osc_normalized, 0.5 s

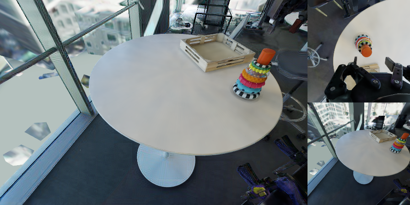R 507 -90 259, 2 2 -100, 33 94 2, 79. Camera 276 493 443, 60 -33 -73, -48 -88 1

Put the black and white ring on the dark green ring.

[0.002, -0.001, -0.001, 0.003, -0.004, -0.009, -0.80]
